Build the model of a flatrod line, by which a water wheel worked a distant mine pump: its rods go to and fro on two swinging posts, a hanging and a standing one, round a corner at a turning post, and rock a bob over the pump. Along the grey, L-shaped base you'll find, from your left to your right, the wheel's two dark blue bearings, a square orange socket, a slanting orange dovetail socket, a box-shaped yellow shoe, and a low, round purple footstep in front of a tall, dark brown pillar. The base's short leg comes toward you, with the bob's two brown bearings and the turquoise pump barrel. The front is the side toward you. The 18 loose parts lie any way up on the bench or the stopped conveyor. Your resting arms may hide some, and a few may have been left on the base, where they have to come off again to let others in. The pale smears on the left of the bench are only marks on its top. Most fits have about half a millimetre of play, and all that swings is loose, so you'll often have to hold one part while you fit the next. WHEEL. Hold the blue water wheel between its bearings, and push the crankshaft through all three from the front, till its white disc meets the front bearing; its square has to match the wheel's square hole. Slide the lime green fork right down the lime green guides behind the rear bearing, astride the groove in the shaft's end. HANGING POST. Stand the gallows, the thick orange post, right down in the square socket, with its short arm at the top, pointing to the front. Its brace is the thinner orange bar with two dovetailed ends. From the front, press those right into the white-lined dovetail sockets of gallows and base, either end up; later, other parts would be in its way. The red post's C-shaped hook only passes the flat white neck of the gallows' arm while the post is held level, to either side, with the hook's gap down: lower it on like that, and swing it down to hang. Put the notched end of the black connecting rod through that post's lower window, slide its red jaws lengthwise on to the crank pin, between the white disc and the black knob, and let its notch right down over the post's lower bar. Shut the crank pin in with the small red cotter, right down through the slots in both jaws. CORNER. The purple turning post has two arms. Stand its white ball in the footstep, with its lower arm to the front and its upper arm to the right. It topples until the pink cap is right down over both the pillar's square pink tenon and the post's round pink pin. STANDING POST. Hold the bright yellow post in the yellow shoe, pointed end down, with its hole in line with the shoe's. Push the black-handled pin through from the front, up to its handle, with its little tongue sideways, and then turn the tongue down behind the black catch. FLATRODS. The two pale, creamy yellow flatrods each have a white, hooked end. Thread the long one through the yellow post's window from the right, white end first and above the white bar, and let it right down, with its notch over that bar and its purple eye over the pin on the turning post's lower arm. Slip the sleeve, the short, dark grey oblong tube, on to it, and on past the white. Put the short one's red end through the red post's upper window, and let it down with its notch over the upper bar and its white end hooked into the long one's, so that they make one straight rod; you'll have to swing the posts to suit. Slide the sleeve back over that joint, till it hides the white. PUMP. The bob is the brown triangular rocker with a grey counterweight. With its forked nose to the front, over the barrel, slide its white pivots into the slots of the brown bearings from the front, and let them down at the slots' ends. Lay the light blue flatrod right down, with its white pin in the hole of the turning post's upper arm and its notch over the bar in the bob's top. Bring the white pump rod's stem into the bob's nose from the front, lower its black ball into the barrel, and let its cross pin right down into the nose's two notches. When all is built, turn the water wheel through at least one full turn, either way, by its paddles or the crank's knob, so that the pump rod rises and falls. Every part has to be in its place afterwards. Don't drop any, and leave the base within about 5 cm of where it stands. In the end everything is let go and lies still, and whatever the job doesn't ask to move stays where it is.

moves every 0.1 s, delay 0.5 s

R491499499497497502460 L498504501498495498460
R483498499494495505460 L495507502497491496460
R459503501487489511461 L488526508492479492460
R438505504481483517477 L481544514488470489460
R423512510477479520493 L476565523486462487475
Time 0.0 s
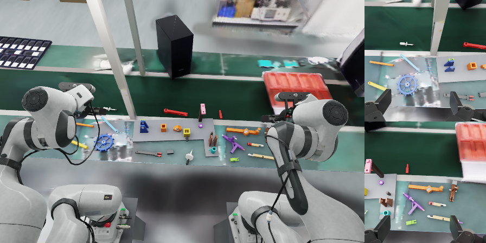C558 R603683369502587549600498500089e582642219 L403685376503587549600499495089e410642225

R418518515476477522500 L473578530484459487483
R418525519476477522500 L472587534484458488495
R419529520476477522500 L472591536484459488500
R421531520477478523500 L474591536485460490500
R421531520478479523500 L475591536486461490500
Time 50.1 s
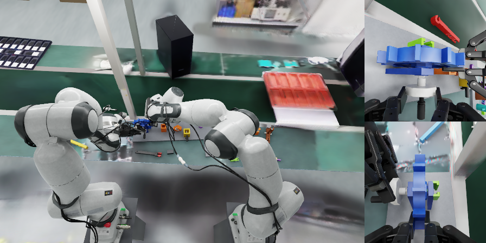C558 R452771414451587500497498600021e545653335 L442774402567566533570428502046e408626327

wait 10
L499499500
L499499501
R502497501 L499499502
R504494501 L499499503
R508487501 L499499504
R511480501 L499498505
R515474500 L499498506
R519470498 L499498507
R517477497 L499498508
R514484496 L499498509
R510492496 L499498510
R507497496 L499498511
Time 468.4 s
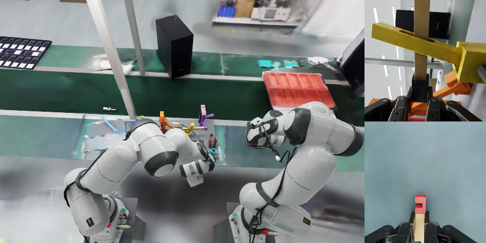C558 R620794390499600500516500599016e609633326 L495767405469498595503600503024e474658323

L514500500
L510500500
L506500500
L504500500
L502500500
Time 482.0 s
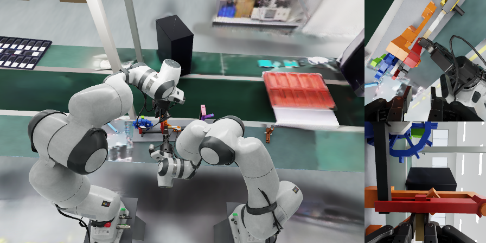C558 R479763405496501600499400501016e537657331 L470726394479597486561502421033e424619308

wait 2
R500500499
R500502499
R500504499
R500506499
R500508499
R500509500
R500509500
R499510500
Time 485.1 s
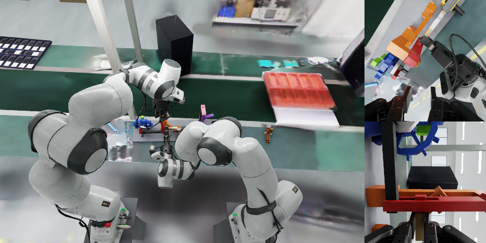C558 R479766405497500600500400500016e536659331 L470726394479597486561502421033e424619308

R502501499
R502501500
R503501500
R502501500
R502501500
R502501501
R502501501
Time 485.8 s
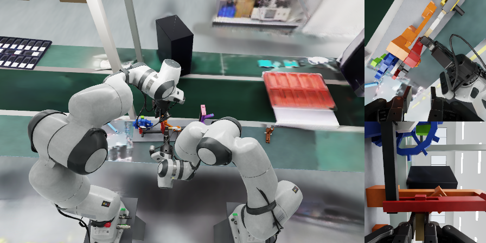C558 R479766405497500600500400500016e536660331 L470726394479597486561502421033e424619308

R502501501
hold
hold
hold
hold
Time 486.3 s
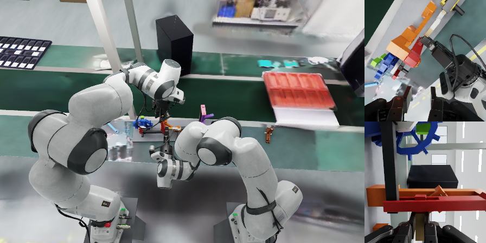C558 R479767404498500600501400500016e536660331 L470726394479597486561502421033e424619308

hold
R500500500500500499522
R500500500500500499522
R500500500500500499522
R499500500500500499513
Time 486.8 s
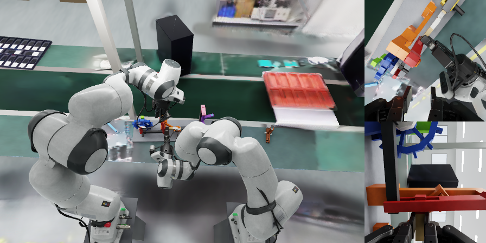C558 R480767405499500600501400500016e536660332 L470726394479597486561502421033e424619308

hold
R498498499
R498498499
R498498499
R499498500
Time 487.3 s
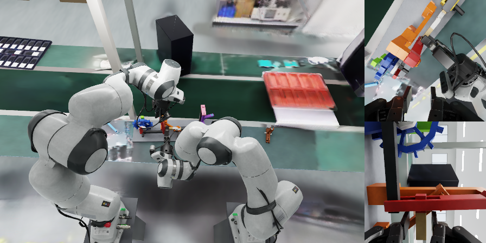C558 R480767405499500600501400500037e536660332 L470726394479597486561502421033e424619308

hold
hold
hold
hold
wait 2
R500499496
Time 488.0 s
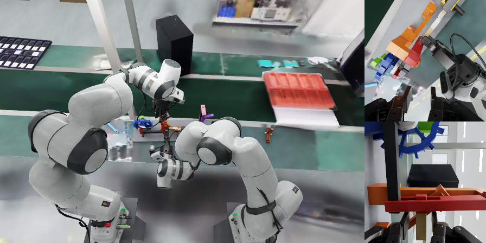C558 R480767405499501600500400501038e536660332 L470726394479597486561502421033e424619308

R500499493
R500499486
R500500481
R500497470
R501494462
R507486462500500499506
R514479466499502499506
R539473473496510496506
R561469479493517493500
R580468483489523491500
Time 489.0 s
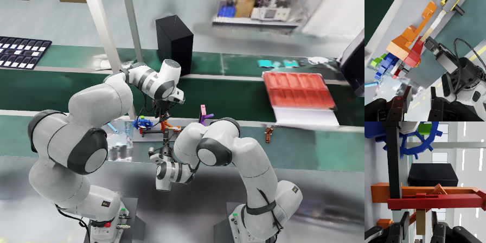C558 R480767400500501600500400501038e535659330 L470726394479597486561502421033e424619308

R590469487486526490500
R595472491483528491500
R596477494481529493500e544450481
R596482496479530496500e546452479
R596483498479530498500
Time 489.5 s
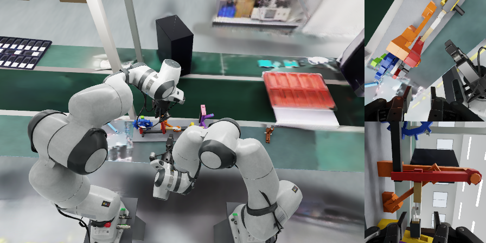C558 R491763388516505599495400506044e536654327 L470726394479597486561502421033e424619308

R595485500478530501500
R596488502478531504500
R597491503479531508500
R596492504480531511500
R595494505481531515500
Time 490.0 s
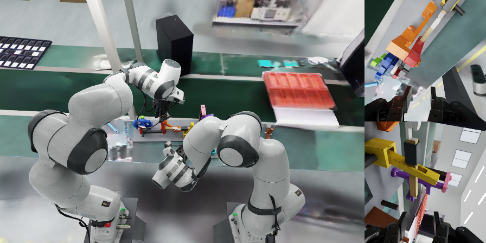C558 R526755385558521579490406532044e549639324 L470726394479597486561502421033e424619308

R594495506482531518500
R593497508485531521500
R591498510488531523500
R588501514492531526500 L508499503500503498500
R585503517495531528500 L516499505500507496500
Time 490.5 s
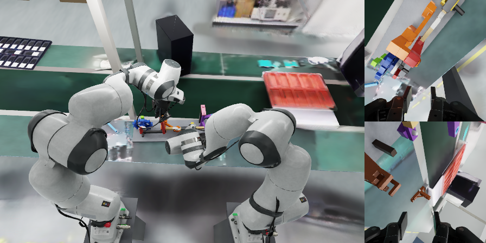C558 R559753386582540541511418557044e565629321 L470726394479597486561502421033e424619308

R584507521500531530500 L537506511501517492500
R584509524504531530500 L556514516501525488500
R583513528509530530500 L570528518502530486500
R581518532513531529500 L578542520501532485500
R575527537519531527500 L575552520501531487500
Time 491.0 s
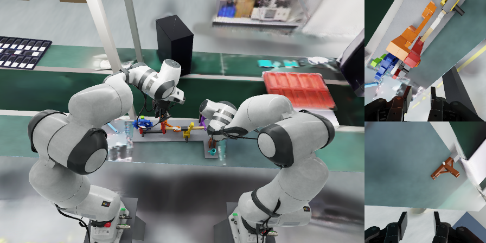C558 R599753388573567488560444557044e583624317 L471726394479597486560502420033e424619308

R571534540523531524500 L569557521501529488500
R556540541525529518500e539523520 L552554519501522491500
R543543540525527514500e534523520 L538549517500515494500
R524538534520521508500 L523539514499509496500
R511530527514515504500 L515530511499505498500
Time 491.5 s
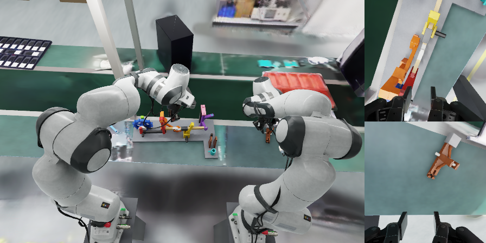C558 R631755395530591471595475521044e598625317 L490731399490599498531501405033e427620312

R504518518508509502500 L511518510499503498500
R503508511505505500500 L509510509
R504502507503504499500 L509505508
R505499505502503499500 L508504508
R504500504502503499500 L508505508
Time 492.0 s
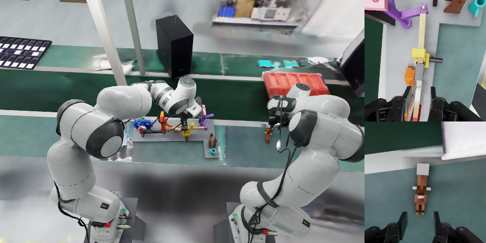C558 R648769408501600495598498482044e611631322 L504749402498600502509502400033e432626323

R505500504502503499500 L507506507
R504500503501503499500 L505506505
R503501501 L503505502
R503501500 L501502501
R503501500
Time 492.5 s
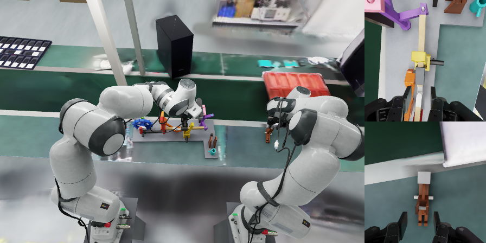C558 R648772411499600499598501479044e613633324 L505751403499600503507503400033e433628325

R503501500 L499497499
R502501500 L498497498
L497497498
L497498498
L497498498
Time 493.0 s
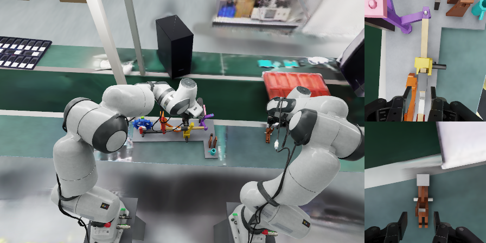C558 R649772412500600500597500476044e613633324 L507754405500600501507501400033e434630328

L497498498
L497498498
L497498498
L497498498
L498498498
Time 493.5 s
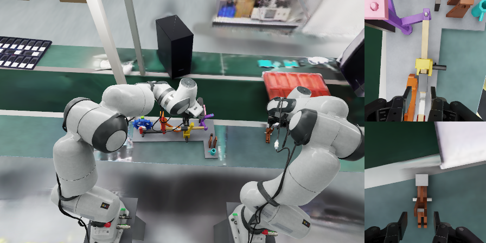C558 R649772411500600500597500476044e613633324 L507753405500600501507501400033e433630328

L498498498
L498499498
L498500498
L499500498
hold
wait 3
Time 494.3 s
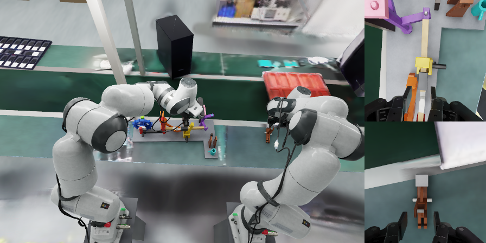C558 R649772412500600500597500476044e613633325 L506753405500600501507501400033e433629328

hold
R500508500 L500508501
R499516500 L499516501500500498500
R499529501 L500529501
R499539501 L501540503
R500538501 L503541505
R501534502 L505539506
R502520503 L507528507
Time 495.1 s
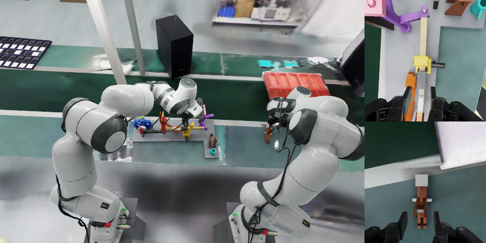C558 R649773411500600500597500477044e614634325 L506753404500600501506501400033e433629328

R502509503 L507518507
R502501503 L507511507
R502498502 L507507508
R501498501 L507507508
R501498500 L506507507
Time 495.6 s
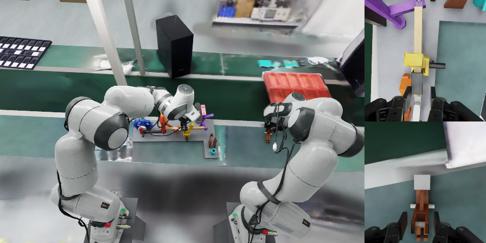C558 R648785411499600500597500477044e616639330 L504763403501600501505501400033e434631330

L506507505
L505505503
R500499499501500500460 L504503502501500500467
R500499499501500500460 L501500501501500500467
R500499499500500500460 L500498500500500500467
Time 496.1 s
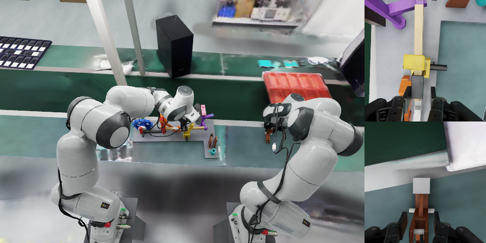C558 R649786412500600500597500477044e617641331 L505765403501600501506501400033e434633332

R499499498500500500473 L498497500500500500480
R499499498500500500476 L498497499500500500480
R499499498500500500476 L498498499500500500480
R499499498500500500476 L498498499
R499499498 L498498499
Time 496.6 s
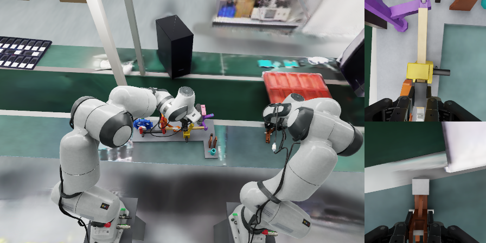C558 R649786412500600500597500476025e617641331 L506767405502600502506502400020e435634334

R499499498 L498498498
R499499498 L498498498
R499499498 L498498498
R499499498 L498498498
R499499498 L498498498
R499499498 L498498499
L498498498
L498498498
L498499498
L498499498
hold
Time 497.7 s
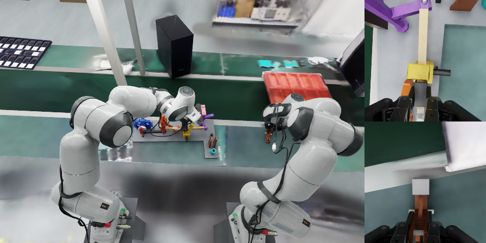C558 R649786412500600500597500476024e617640331 L506767405502600502506502400020e435634334

hold
hold
hold
hold
L501500500499501501490
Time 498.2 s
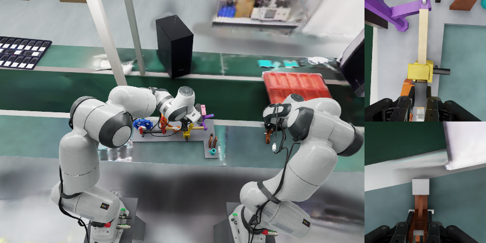C558 R649786411500600500597500476024e617640331 L506766404501600502506502400020e435634333

L500500500499501503490
L500500500498501505490
L500499501498501507490
L500499502498502507490
L500501502499502506490
L500503502500502505490
L499505502500502504490
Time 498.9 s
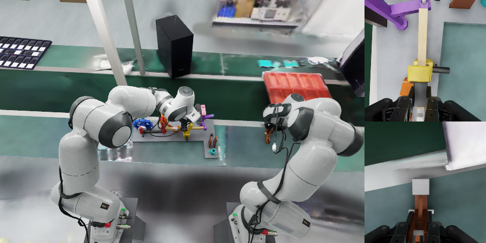C558 R649786412500600500597500476024e617640331 L505767404501600502507502400020e435634333

L497505502500502504490
L496504502500502504490
L494504502500502504490
L493504502500502504490
L492503502500502504490
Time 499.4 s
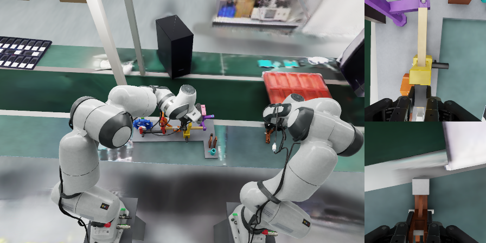C558 R649786412500600500597500476024e617640331 L504765404497600500506500400020e435634333

L492503502500503504490
L493503502500503501490
L495502502500503499490
L495502502501502497490
L497502501501502495490
L499501500501502496490
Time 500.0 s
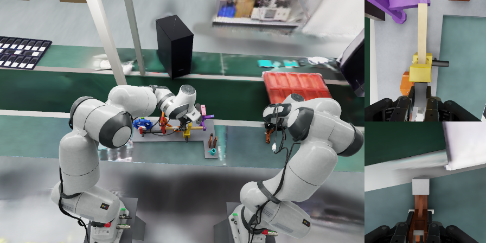C558 R649786412500600500597500476024e617640331 L503765404496600500506500400020e435634333

L500500498500501497490
L502500498
L503500499
L503500499
L502500499
